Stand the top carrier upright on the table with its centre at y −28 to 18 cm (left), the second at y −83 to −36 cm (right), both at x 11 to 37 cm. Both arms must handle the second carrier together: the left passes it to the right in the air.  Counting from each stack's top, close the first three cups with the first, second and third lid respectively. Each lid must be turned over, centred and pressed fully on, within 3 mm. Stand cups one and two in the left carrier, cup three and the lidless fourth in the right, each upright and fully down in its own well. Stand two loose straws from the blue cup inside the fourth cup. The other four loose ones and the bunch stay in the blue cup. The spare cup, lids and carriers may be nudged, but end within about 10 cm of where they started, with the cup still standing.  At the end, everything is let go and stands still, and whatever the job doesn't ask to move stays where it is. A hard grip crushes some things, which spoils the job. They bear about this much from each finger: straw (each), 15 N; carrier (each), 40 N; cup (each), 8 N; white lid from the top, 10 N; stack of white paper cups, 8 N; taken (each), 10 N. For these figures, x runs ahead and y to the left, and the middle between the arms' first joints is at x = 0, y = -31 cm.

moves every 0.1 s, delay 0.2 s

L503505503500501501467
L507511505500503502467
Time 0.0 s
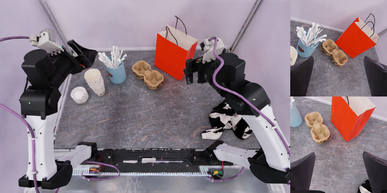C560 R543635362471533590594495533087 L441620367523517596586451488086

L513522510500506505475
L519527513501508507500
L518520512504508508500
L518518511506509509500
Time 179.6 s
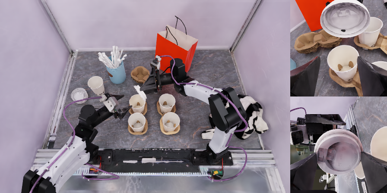C560 R488682364401511489507595531077 L472688353577504564562517424063

R503519489514498475500 L466511506475488503500
R504516491516497475500 L467512504474488503500
R505515492516497476500 L467512504474488503500
R506514493517497475500 L466510503474488503500
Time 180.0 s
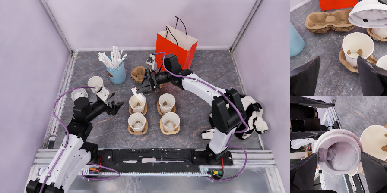C560 R486685363406533491526586544077 L460689358566520573573506432063

R506516494516497475500 L466508503475488502500
R506518495516498475500 L467507501476488502500
R506519497515498475500 L467505501477488503500
R506521498515498474500 L467504501478488504500
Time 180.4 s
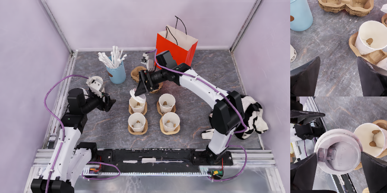C560 R485684362414552496540570559077 L449691361553540575583493445063

R506521500515499474500 L464503502478488504500
R506520500515499474500 L462505502479487505500
R507518501516499474500 L461506502478486505500
R508516502516499474500 L462506502479486506500
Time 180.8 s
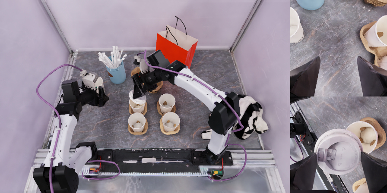C560 R484686361426568504551551569077 L439693364542558570590484459063

R508516503516499474500 L462505503479486506500
R509516503516499474500 L461508505479486506500
R509515503516499474500 L461510505478486505500
R509518504514499477500 L461512506478485505500
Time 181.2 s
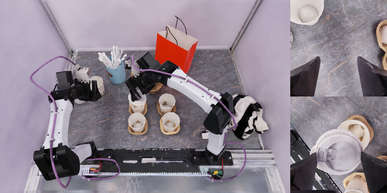C560 R482687360441579515558528577077 L428695366530573561595481477063

R509520505513499479500 L461513507478485505500
R510520506509500485500 L461516509478484505500
R508518507506500489500 L461518510478483505500
R507513506503500493500 L462522512478483505500
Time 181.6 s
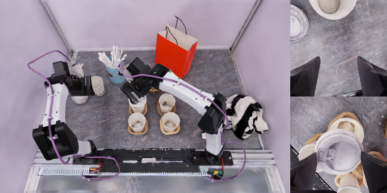C560 R482690359455586524559508580077 L417699371519586547598483493063

R506512504502500494500 L463523512479482505500
R504512503501500495500 L472516507484486504500
R504512502501500495500 L473517507485486504500
R503511501500500496500 L475516507485487503500
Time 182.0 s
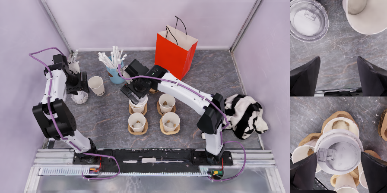C560 R483691361459587528560503580077 L407707377509595531599488509063

R503511501500500496500 L475516510486487503500
R503511500500499496500 L478518508487488502500
R503509500500499497500 L482516502488489502500
R502506499 L485510501490490502500
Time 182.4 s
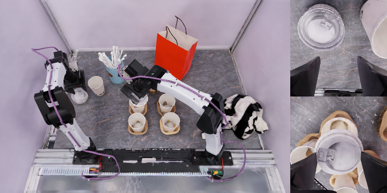C560 R483692361460587528560501580077 L400713382503598519598493520063

R501503499 L486507501492491502500
L488506499492492501500
L489506498493493501500
L491503496494494501500
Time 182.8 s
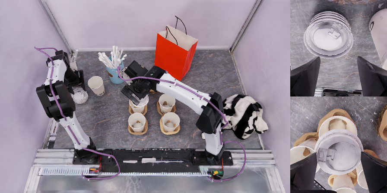C560 R484694361462588528559500580077 L397717385500599512596496526063

L492504496495495500500
L493504496495495500500
L492505497495495500500
L493505497495495500500
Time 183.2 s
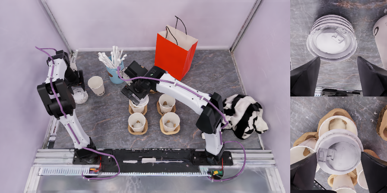C560 R484694361463588528559500581077 L395719386499600509596498529063

L494503495496496500500
L495500495497496500500
L495498495497496500500
L495498494497496500500
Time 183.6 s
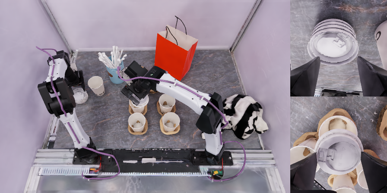C560 R484694361463588528559500581077 L395721387499600507595499530063

L495498494497496500500
L496499495497497500500
L498500496
L500501498
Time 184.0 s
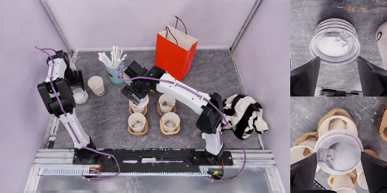C560 R484694361463588528559500581077 L393720387498600507595499532063

hold
hold
hold
hold
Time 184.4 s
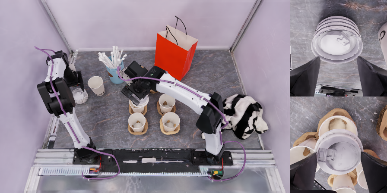C560 R484694361463588528559500581077 L393721386499600504594500533063

R498501501 L500502501
R497503502 L499504500
R493508505499500500500 L498510499
R490512508 L498515498
R490513508 L498516497501501500500
R490510508 L499516497
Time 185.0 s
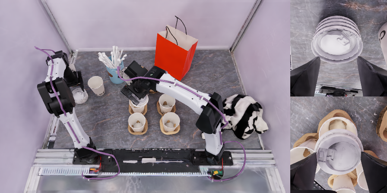C560 R483695362462588528559500581077 L393721385499600504594500533063

R491502508 L499513499
R491499508502501502500 L499511501
R491500508 L498509501
R493503507 L499509500
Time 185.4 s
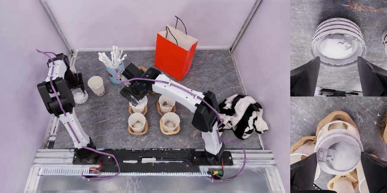C560 R482700363465590526559500581077 L393725385499600504594500534063

R493503506 L499508499
R494500505 L500507499
R495500504 L500507498
R497501503 L500507498
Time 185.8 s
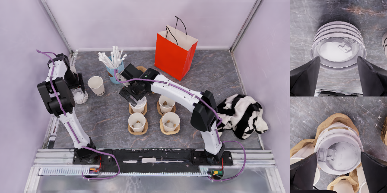C560 R481702364465590526559500581077 L393725385498600505594500534063

R498502502 L500506497
R499502501 L500506497
R500502501 L500505497
R500502501 L499502500
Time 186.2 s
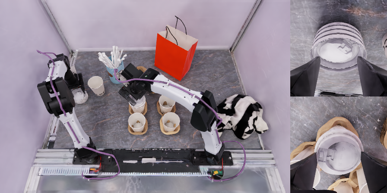C560 R480702364463589528559500581077 L393726385498600505594500534063

R500502501
R500502501
R500502501
hold
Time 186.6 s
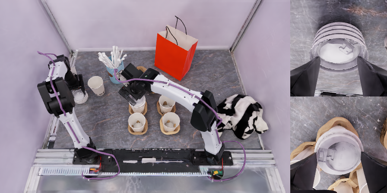C560 R480702364463589528559500581077 L393727385498600504594500533063

hold
hold
hold
hold
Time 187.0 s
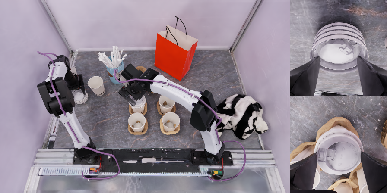C560 R480702364464589527559500581077 L392727385498600505594500533063

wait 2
R500501500
R500503500
R500507501
R500510500
R501510500
R501510500
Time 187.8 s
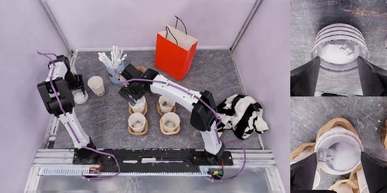C560 R479703365463589527559500581077 L392727385498600505595500533063

R501508500
R501508500
R503509499
R503508498
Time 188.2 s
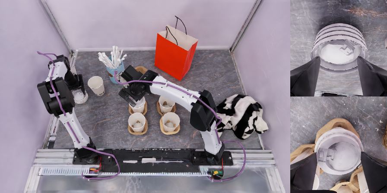C560 R479706365463589527559500581077 L392727385498600505595500533063

R504508498 L501499500500500500520
R505509497 L501499500499500500520
R505509497 L501499500499500500515
R505509497
